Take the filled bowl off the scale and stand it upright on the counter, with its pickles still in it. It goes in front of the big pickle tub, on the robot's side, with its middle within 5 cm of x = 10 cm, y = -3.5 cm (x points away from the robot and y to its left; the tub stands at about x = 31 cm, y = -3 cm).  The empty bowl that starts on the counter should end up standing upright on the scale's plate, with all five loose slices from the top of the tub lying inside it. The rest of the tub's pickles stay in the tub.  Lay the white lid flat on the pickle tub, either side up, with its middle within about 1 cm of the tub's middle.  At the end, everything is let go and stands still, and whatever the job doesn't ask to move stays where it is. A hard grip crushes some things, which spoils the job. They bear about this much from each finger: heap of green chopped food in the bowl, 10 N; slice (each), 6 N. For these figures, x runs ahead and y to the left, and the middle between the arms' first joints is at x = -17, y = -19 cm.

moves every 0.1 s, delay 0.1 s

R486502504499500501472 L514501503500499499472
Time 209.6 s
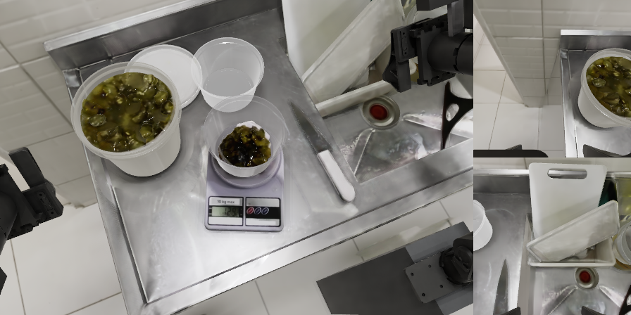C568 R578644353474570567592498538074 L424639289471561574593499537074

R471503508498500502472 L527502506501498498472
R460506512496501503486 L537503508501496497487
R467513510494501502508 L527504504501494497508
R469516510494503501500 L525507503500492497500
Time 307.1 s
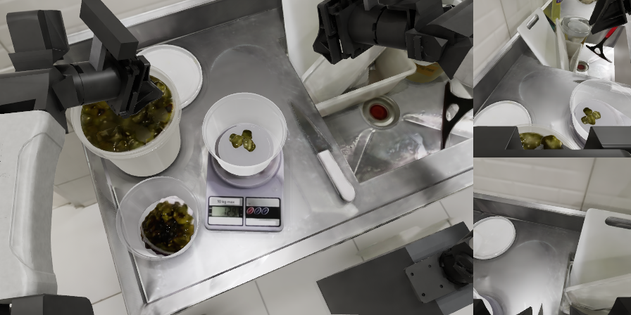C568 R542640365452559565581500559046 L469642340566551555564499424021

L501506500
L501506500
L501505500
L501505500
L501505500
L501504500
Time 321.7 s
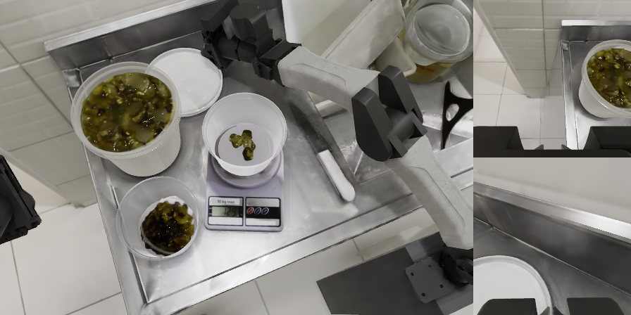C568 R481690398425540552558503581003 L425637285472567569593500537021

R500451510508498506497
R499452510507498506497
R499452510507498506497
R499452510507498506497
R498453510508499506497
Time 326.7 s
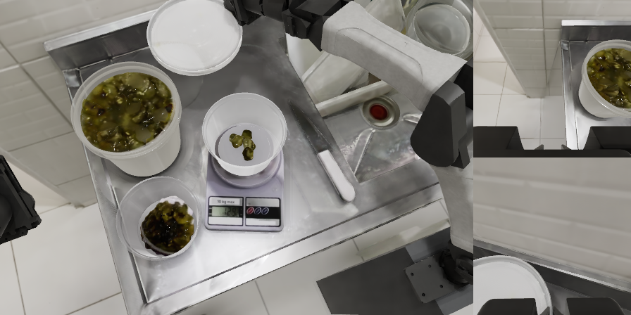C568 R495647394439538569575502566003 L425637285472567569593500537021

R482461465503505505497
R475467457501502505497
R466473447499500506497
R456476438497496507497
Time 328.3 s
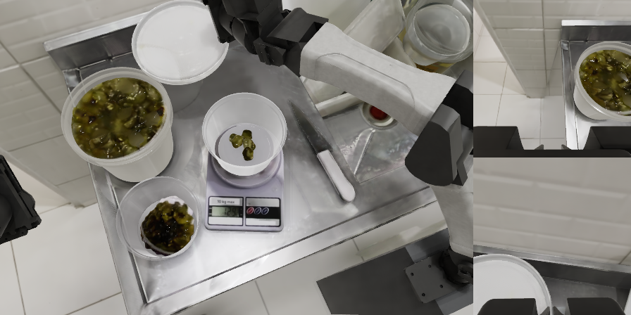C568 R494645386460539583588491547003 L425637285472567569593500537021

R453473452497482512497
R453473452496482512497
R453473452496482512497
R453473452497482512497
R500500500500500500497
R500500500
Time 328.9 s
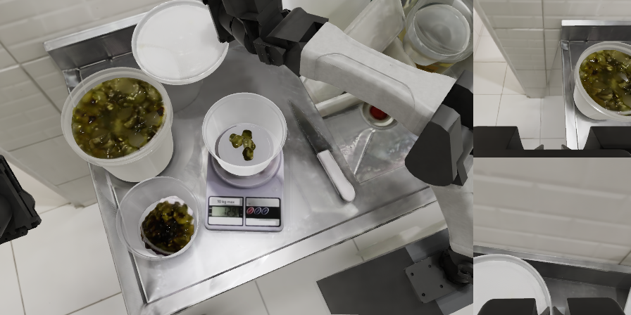C568 R494645386460539583588491546003 L425637285472567569593500537021

R497499497
R496499497
R499497501 L498511506502508500486
R502495504 L497521512503516499486
R503490507 L499531513503523499500
R505485509 L503533515503527499507
R502474508 L506535517503530499500
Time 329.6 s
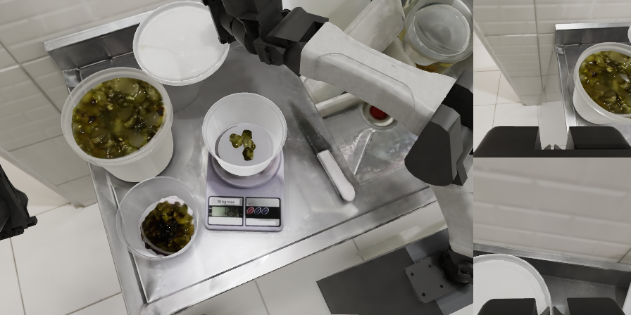C568 R495646386461541582588490547003 L421643289480563575596499527004

R501463508502499503497 L506536517503531498500
R501456509503499504497 L507536517503532498500
R502453509504500505497 L507535517504532498500
R503465509504500505497 L507534517506532499500
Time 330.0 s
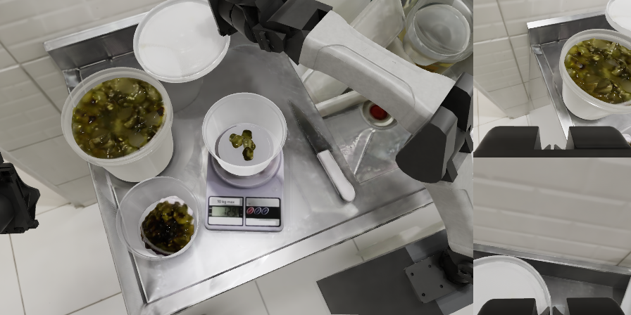C568 R494640386460543581587490548003 L420653296501560580600497501004

R504476509503500504497 L506533517506531499500
R505486508 L506532517507531499500
R504486507502501502497 L505531518508531499500
R505486507502501502497 L505527521509529500500
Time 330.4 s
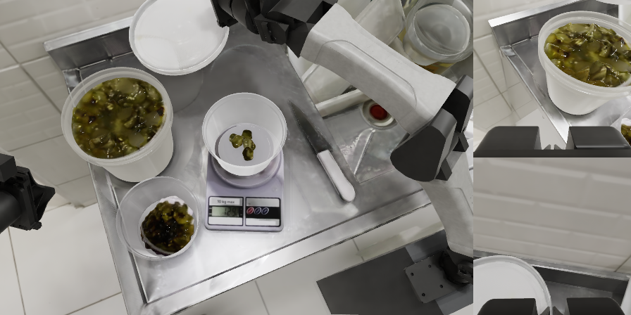C568 R494636386459541581587491549003 L421666301526557578596494473004

R505485507502501503497 L504520525511527501500
R505486506502501502497 L506511527511521502500
R504491504 L509508526510516502500
R501495502 L512506524508511502500
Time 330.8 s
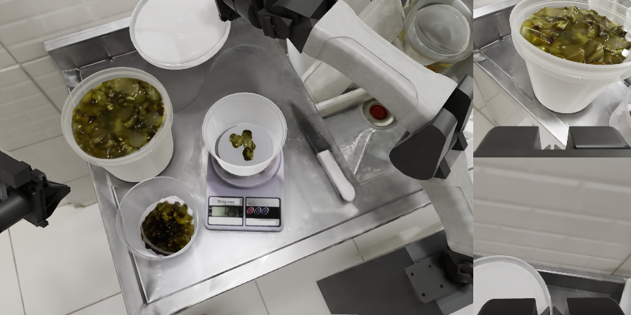C568 R495633388459539582588492548003 L422676306544552573588493452004

L514504524506508502500
L515504520503505501500
R499501499 L511504514501503500500
R499502499 L509506510
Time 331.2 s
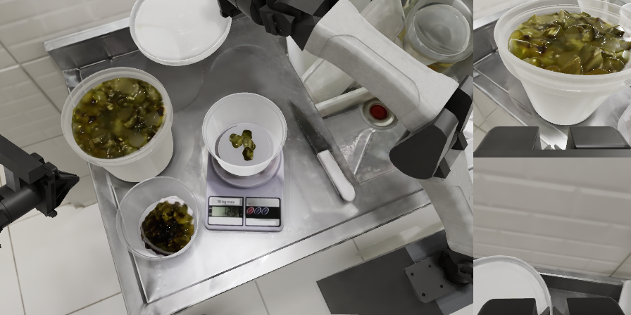C568 R495632388459539583588492547003 L425677313547549573584500446004

R499501499 L508508509
L509509509
L510511508497501498500
L510513507497500498500
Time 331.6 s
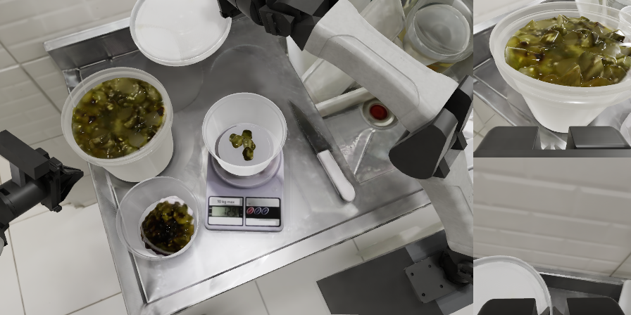C568 R495632388459539583588492547003 L427677315548547574583500445004

L509513507497500499500
L508512505497500499500
L507513501496500499500
L505512500496500499500
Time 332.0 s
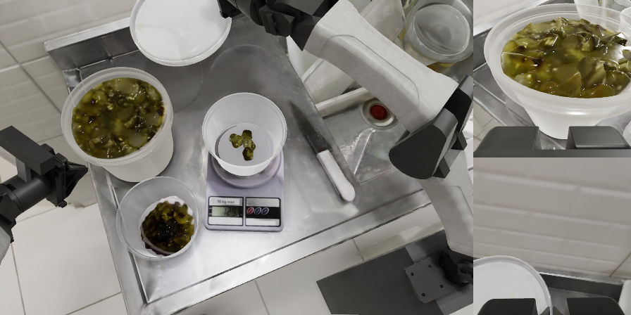C568 R495632388459539583588492547003 L428678317549547574583501445004

L504512500496500499500
L505512500496500499500
L505512500496500499500
L504509500497500499500
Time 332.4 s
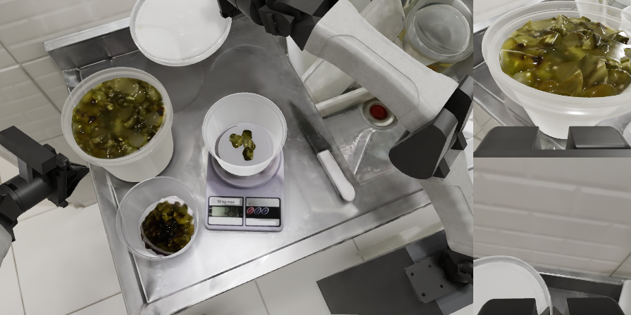C568 R495632388459539583588492547003 L429679317549548573583500445004

L502505500
L500502499
hold
hold
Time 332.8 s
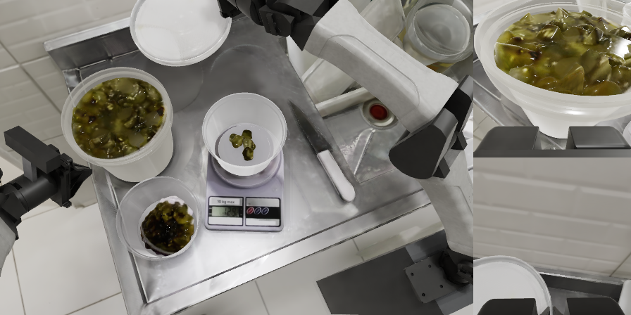C568 R495632388459539583588492547003 L429681317549549572583498445004

L503501502
L506501505
L507501507
L508500507
L506499507
L506499508
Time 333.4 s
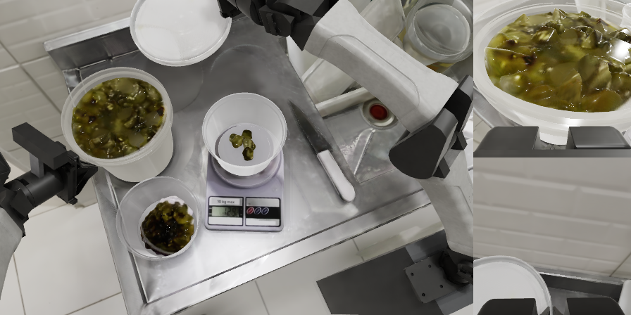C568 R495632388459539583588492547003 L432681319549549572583498444004

L506499508
L507499509
L508498509
L510497510
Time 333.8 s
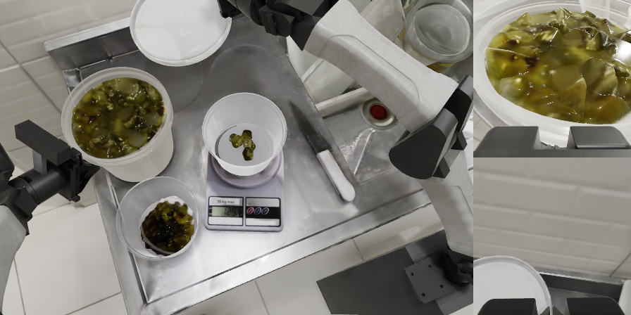C568 R495632388459539583588492547003 L432682320547550572585497447004

L512497512502503500500
L513497512503503500500
L513496511503504500500
L513495510503504499500
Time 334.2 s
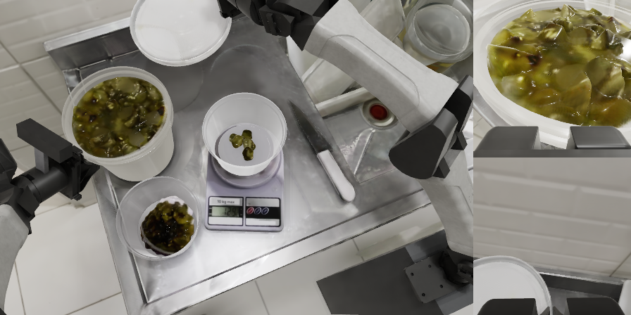C568 R495632388459539583588492547003 L432682321545551573586497448004

L513495508503505499500
L513495508503505499500
L513495508503505499500
L513495508503505499500
L513495508503505499500
L513495508503505499500
L515494510503505499500
L518494511503505499500
L520494512503505499500
L522493513503505498500
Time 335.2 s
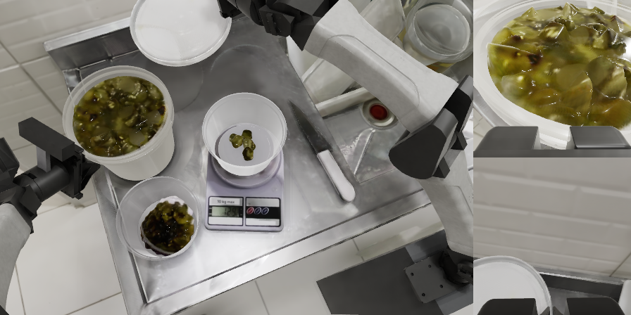C568 R495632388459539583588492547003 L432682321544552573586498449004

L524493513503506498500
L525493513503506497500
L524493512503507497500
L523492510503507496500
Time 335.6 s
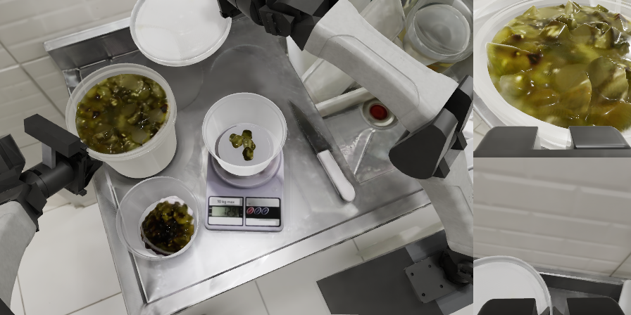C568 R495632388459539583588492547003 L433683323542553574587500451004

L521492509504507496500
L521492509504507496500
L521492509504507496500
L521492508504507496500
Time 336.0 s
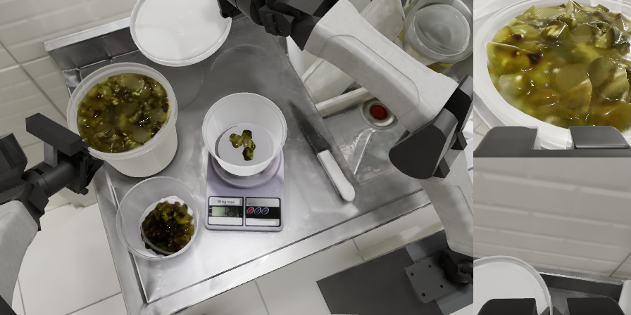C568 R495632388459539583588492547003 L433683323542553574587499451004

L521492508504508496500
L521492508503508496500
R489502489500497502497 L512492500504508496500
R479504478500495504497 L504492492504508496500
R478505474500494503497 L502492489504508496500
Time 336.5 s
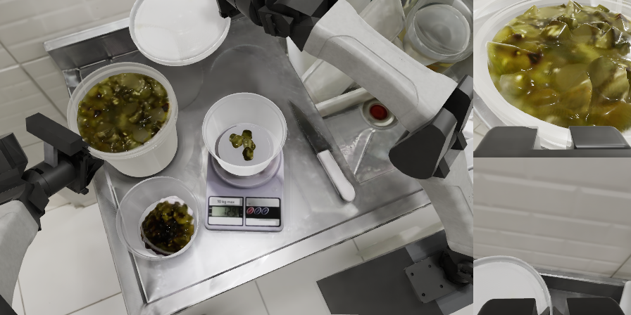C568 R494634389459538583588492548003 L434683323543553573587499450004

R475494465500493505497 L494491484504507497500
R472477462502492510497 L484489480504504499500
R479470467502494510497 L481488482505503500500
R480470466502494510497 L480479483506503501500
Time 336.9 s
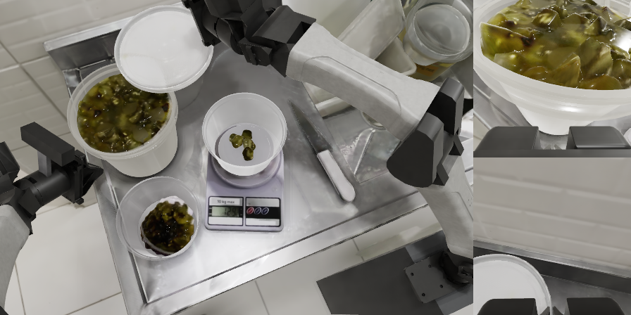C568 R484643380453540578584492554003 L432684318548552570585494447004

R478472465502494510497 L480471483507503502500
R483474469502495509497 L482467489509503503500
R483477467501496508497 L477456492512503505500
R483478467501498507497 L476449491511503505500
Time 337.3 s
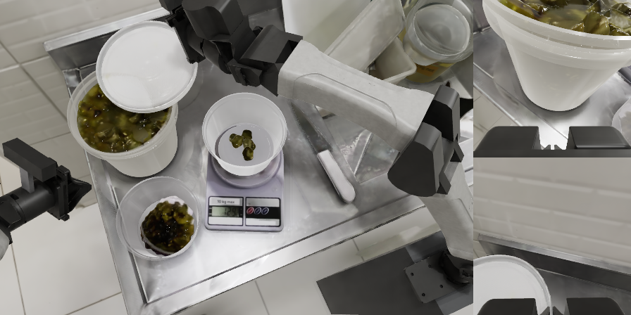C568 R476644372446538575580495559003 L428685309550554568584488448004

R490474475501499507497 L478452498512503506500
R490477476501500506497 L476450502515503508500
R493479480501502506497 L479453500513503507500
R494481482502503506497 L479454497512502506500
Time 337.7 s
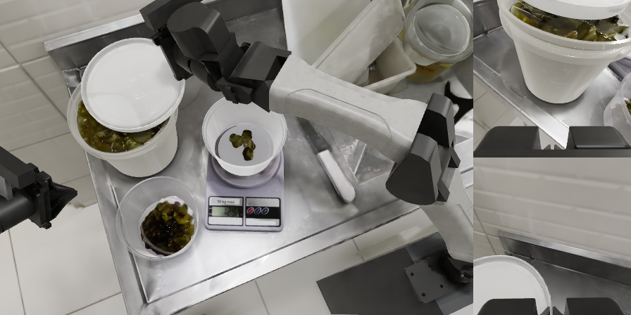C568 R471644363442538572578497563003 L424679305551553568584488447004

R496482486502503505497 L480458501512502507500
R497485487501503504497 L486463505512502507500
R498487489500503504497 L490467507511502506500
R498488490500503504497 L492469507510502505500
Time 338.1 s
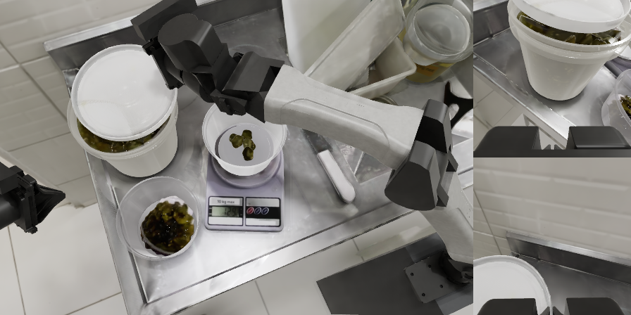C568 R468644359442536573578498563003 L420676303551553568584489446004

R498489490500503503497 L492470506510501505500
R497490490500503503497 L492471507510501505500
R496490490501503503497 L492472506509501505500
R495490491501502503497 L492474506508501505500
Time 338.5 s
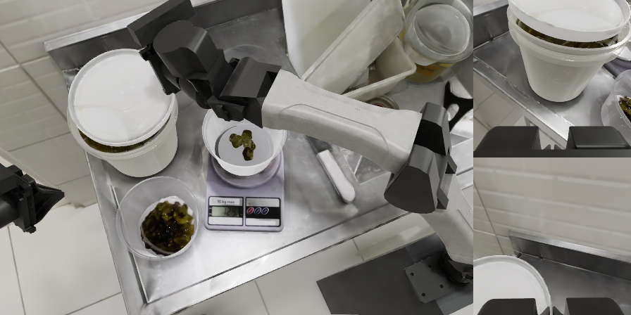C568 R467644356442536573578498563003 L420674304551551569583491445004

R496491493501502503497 L495482503506501503500
R497491496500502503497 L499493500
R499491498500503503497
R499490499500503503497 L501503499
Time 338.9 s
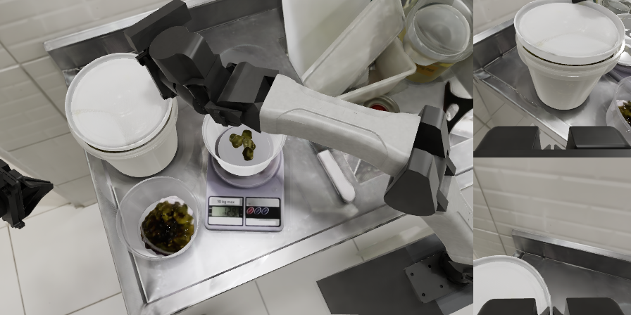C568 R466644355442536573578498563003 L418667305549548572583499444004

R498490499501503504497 L501504499
R498490499501502504497 L500504499
R498492499501502503497 L500503499
R499494499 L500503500
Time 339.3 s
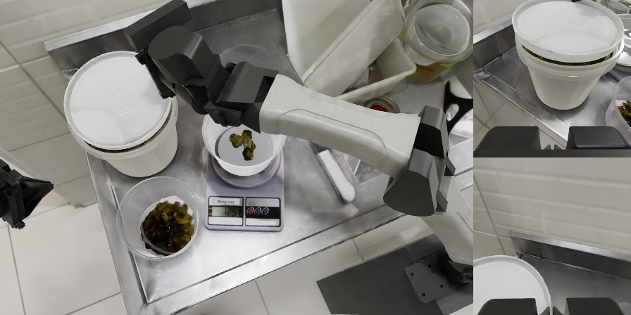C568 R466643355443536574579499562003 L418667305550548572583499444004

R499494500 L500503500
R500496500 L500503500
R500496500 L500503500
R500497500 L500503500
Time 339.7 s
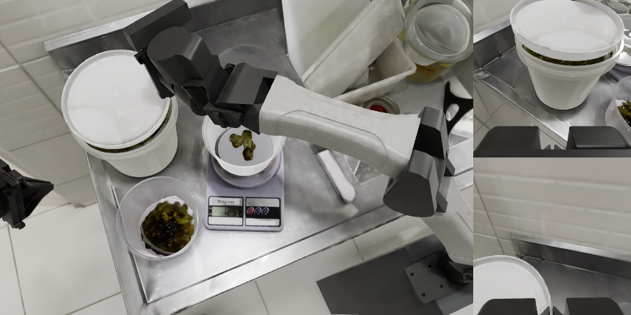C568 R466642354443535575580499561003 L418667305550548572583499444004

R500498500 L500503500
R500498500 L500503500
R500498500 L500503500
L500503500
L500503500
L500503500
L500503500
L500502500
L500502500
L500502500
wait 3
R501501499497499500497
R502504498495499501497
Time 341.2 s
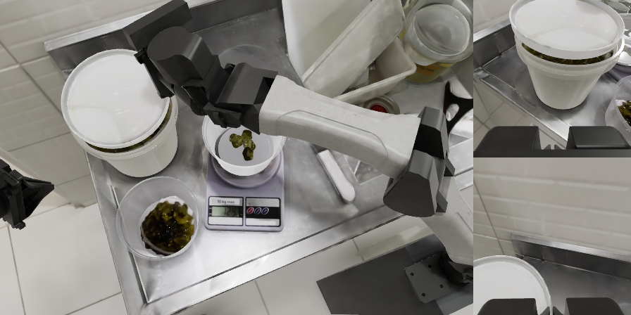C568 R466642355443535575580500561003 L418668305550548572583498444004

R502505498495499501497
R503509498493499500497
R505511497492499500497
R504509498493500500497
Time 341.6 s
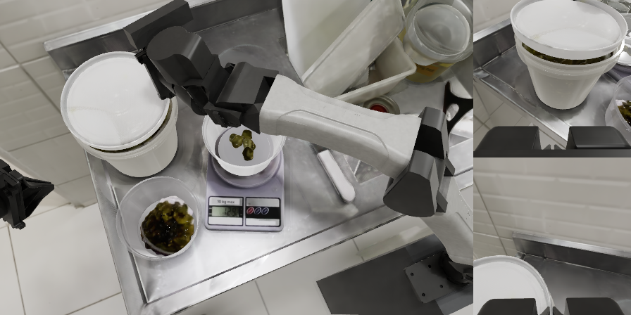C568 R466643353443537573579502561003 L418668305550548572583498444004

R504505500497500498497
R504504502501500495497
R502501502502500496497
R502504503501500496497
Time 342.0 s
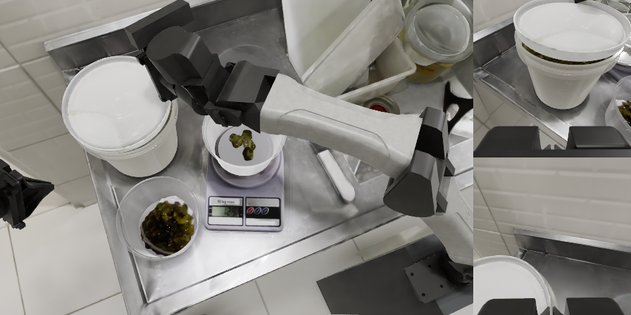C568 R466643353443539572579504561003 L418668305550548572583498444004

R504510504500500495497
R504513504500500495497
R503514504500500495497
R503514503499500495497
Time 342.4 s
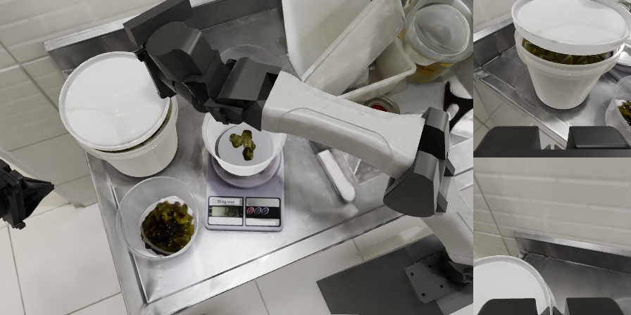C568 R466641353442538572579503561003 L418668305550548572583498444004

R503514502499501496497
R501511502
R501506501
R501503501
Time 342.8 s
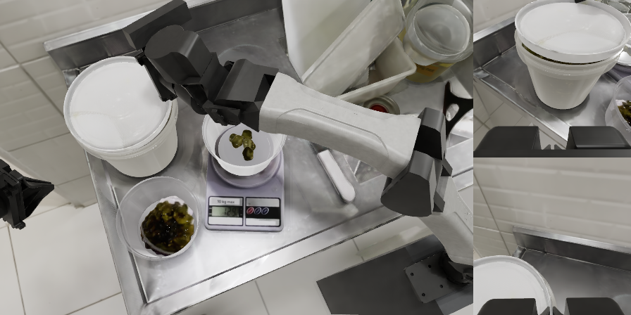C568 R466644353443540572579501561003 L418668305550548572583498444004

R501503501
R501503501
R501502501
R500502500
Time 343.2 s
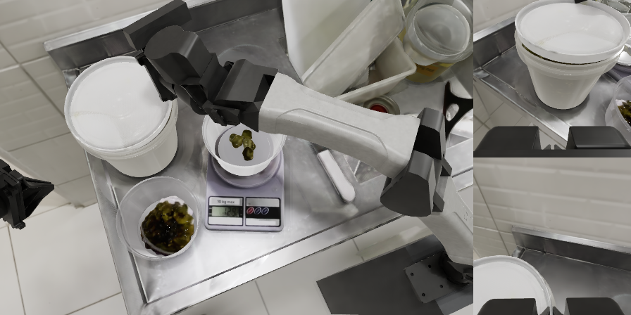C568 R466644353444540572579501561003 L418668305550548572583498444004

R500502500
R500502500
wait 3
R500500500500500500514
R500500500500500500511
R500500500500500500510
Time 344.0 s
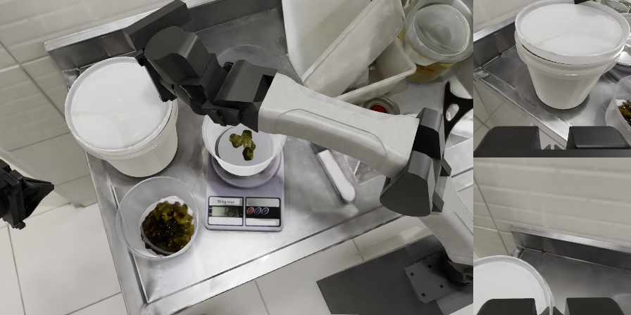C568 R466645353444541572579500561011 L418668305550548572583498444004

hold
hold
hold
hold
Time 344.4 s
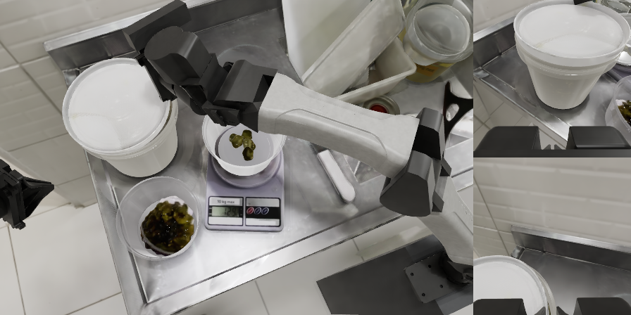C568 R466645353444541572579500561013 L418668305550548572583498444004

hold
R500500500502500498500
R500501500503500495500
R500500501505500493500
R500497501506500494500
R500494500506499496500
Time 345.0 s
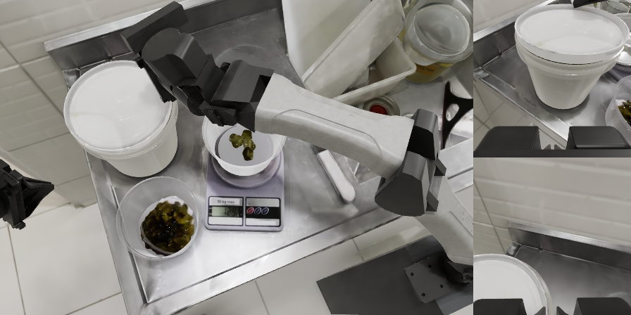C568 R467647354447542573579496561013 L418668305550548572583498444004

R500493500504500498500
R500489500503500499500
R500485500
R500479501504500501500
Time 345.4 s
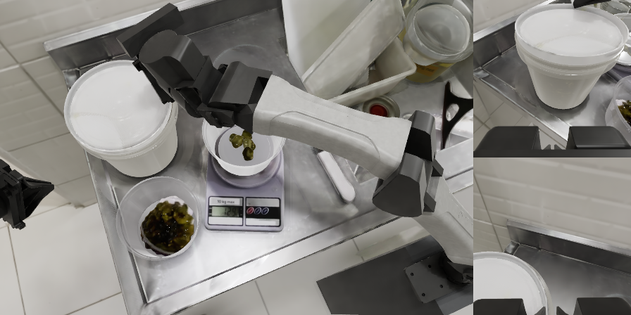C568 R467646353447542574579492561013 L418668305550548572583498444004

R498475500506500503500
R498470499509499506500
R498463498512498509500
R513465493511498506527
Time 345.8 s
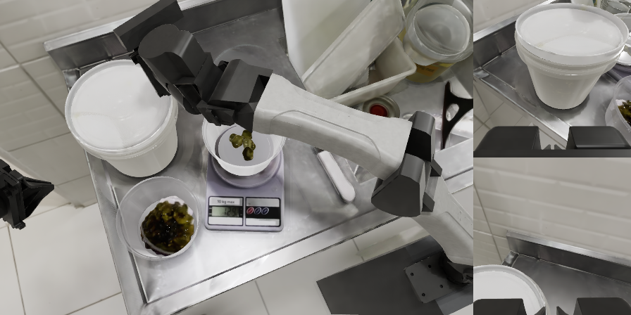C568 R465642356446535577580492560013 L418668305550548572583498444004

R525458490509498505527
R536452488507498505513
R539450489506499505500
R538456491504499504500
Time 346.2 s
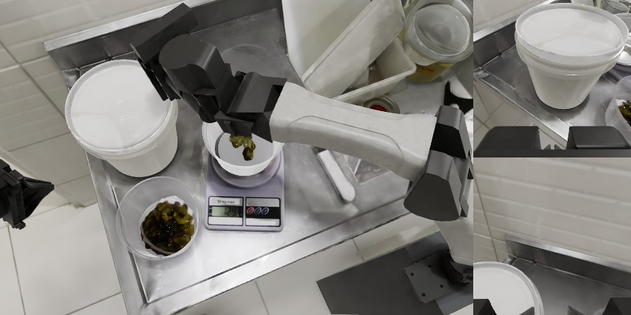C568 R471639354444529578579490561040 L418668305550548572583498444004

R526467494503499503500
R523475496502499503500
R522481498502499502500
R523480498
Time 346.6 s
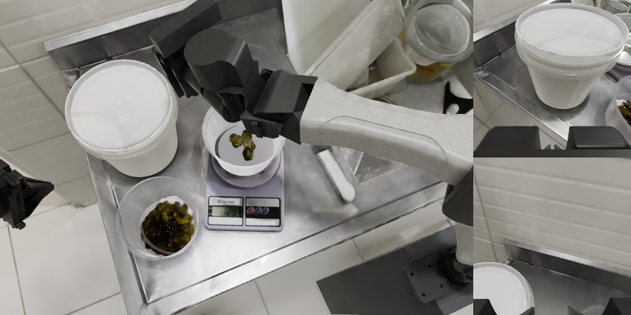C568 R478633351444527578579489560040 L418668305550548572583498444004

R520475498502499504500
R518472497502498505500
R517472496502498505500
R517474496502498504500
